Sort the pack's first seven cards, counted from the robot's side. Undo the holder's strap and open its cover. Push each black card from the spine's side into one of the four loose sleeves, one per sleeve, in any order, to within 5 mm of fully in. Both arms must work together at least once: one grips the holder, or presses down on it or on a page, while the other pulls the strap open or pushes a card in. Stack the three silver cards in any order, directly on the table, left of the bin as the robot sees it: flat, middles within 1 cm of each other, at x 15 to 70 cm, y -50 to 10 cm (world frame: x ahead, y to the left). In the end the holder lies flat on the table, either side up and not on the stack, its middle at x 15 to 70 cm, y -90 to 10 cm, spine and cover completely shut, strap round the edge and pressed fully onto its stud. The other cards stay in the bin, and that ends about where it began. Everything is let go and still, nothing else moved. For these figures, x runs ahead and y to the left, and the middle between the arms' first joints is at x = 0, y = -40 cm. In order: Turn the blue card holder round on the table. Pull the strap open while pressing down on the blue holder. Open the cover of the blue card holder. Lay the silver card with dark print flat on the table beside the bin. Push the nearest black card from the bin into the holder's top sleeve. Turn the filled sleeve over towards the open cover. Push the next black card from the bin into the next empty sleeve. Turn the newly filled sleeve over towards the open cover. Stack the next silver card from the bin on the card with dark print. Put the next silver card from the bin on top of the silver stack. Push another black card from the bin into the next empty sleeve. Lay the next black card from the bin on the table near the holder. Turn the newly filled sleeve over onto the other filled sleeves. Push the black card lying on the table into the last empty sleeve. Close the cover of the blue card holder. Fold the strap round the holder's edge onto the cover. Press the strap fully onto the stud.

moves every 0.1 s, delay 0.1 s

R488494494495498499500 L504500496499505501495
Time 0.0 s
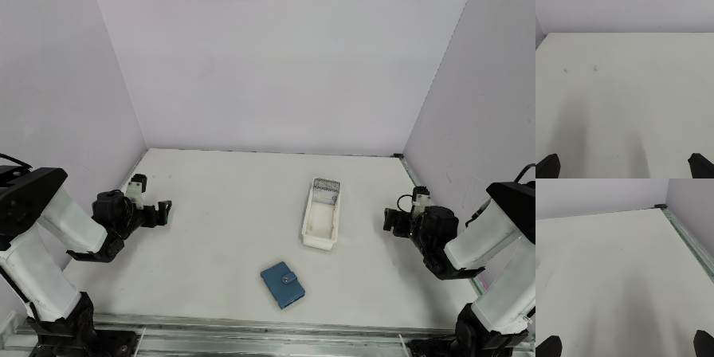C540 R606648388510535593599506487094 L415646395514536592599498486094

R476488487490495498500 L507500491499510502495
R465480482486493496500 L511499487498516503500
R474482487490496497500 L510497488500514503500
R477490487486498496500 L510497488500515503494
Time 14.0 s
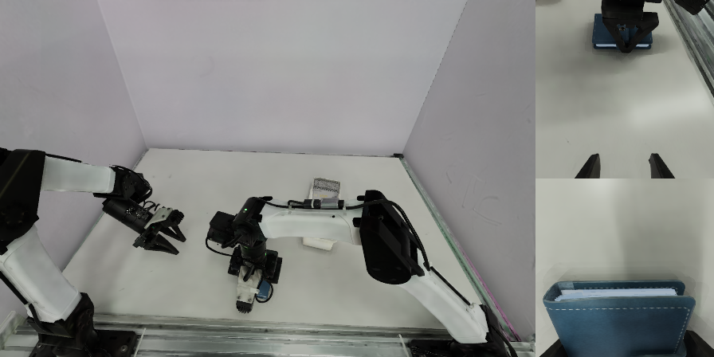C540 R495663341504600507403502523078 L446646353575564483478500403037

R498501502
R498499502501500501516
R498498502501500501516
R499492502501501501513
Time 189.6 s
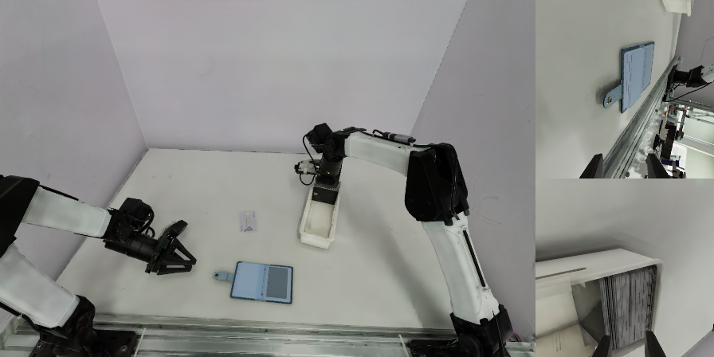C540 R553646419514589543528455585022 L455650342588547492547412496032

R500476498496500500500
R500486497496500499500
R502505492494500498500
R503522488491500497500
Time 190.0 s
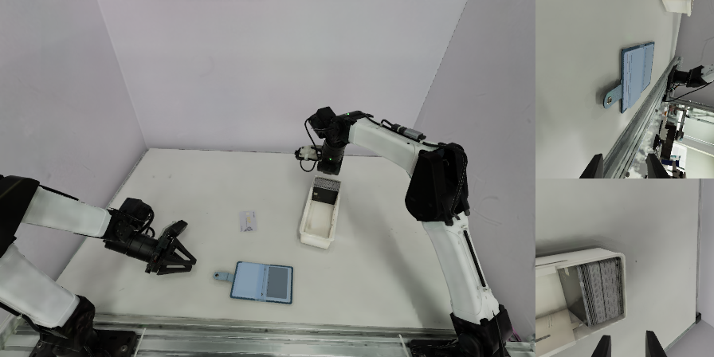C540 R552633422512587547529451582022 L455650342588547492547412496032

R504526489491500497500
R503525491492500497500
R502525492493500498500
R501523493493500498500
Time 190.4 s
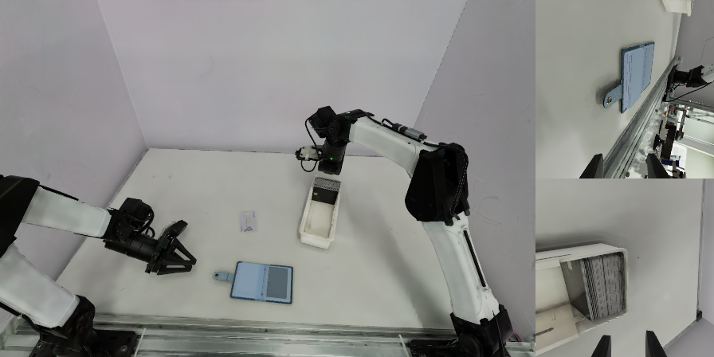C540 R553633420513588545529453583022 L455650342588547492547412496032

R501523494494500498500
R500520496495500499500
R499513497497500500500
R499504499
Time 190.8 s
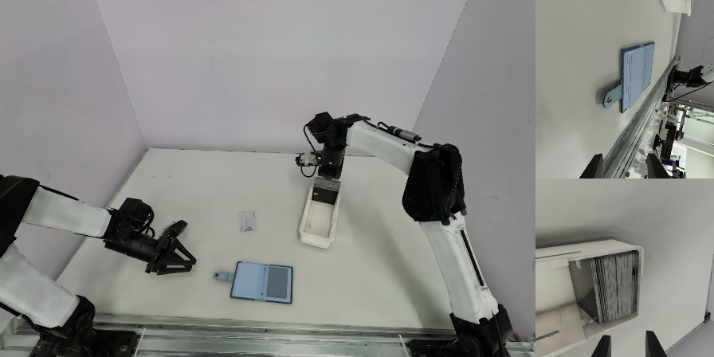C540 R553640419515590540527457586022 L455650342588547492547412496032

R499499500
R499497501
R499497501
R498496502
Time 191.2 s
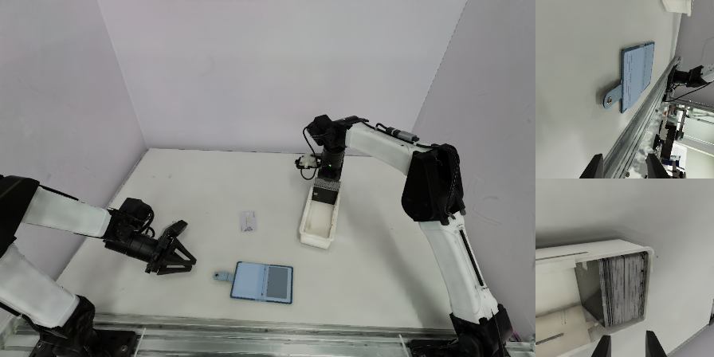C540 R553640418515591539527458587022 L455650342588547492547412496032

R499496502
R499496502
R499495502
R499496502
R500496501
R500496501
R500496501
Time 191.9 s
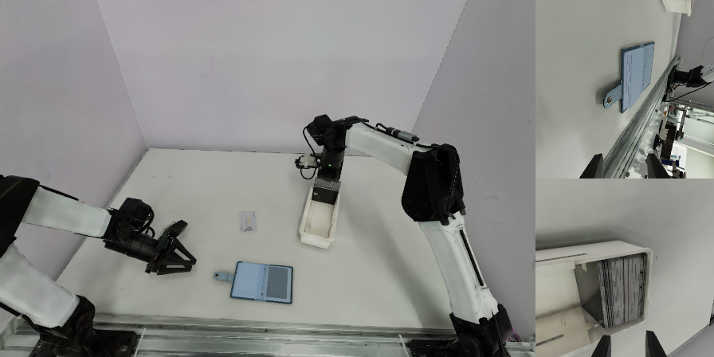C540 R553640419514591540528458586022 L455650342588547492547412496032

R500496500
R500497500
R500497500
R500508499
R499516498
R499522497
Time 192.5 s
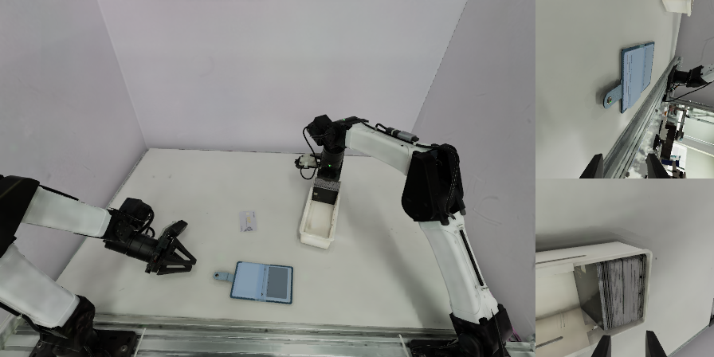C540 R553644418515591539528459587022 L455650342588547492547412496032

R498517499
R496506503503500502500
R496501504504499502500
R496499504503499502500
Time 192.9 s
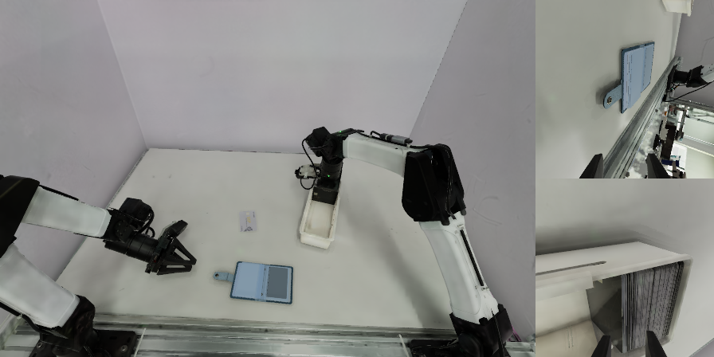C540 R554649418515591538528459587022 L455650342588547492547412496032

R497500502
R497500502
R498502501
R498504500
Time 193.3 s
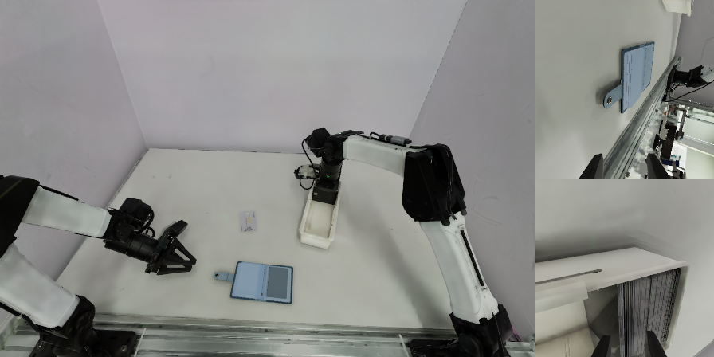C540 R553651418514591540528458586022 L455650342588547492547412496032

R499504500
R499501502
R499501503
R500502503
